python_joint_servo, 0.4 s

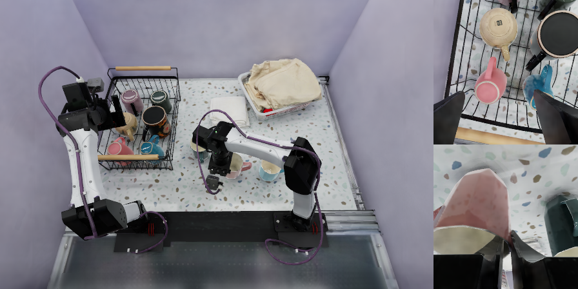R joints 59 108 90 -73 1 -108, 215 -13 108, 0 -1 -100, 23 97 -1, 10. L joints 17 71 81 -57 3 3, 296 388 269, 67 15 -72, 22 -98 0, 85. Camera -183 2 957, 49 1 -87, -1 -100 -1
right.servo_j([1.027, 1.877, 1.576, -1.275, 0.013, -1.880])
right.gripper.move(0.010)
left.servo_j([0.299, 1.236, 1.414, -0.987, 0.056, 0.059])
left.gripper.move(0.085)

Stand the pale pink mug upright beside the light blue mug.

right.servo_j([1.039, 1.860, 1.527, -1.229, 0.038, -1.902])
right.gripper.move(0.000)
left.gripper.move(0.086)
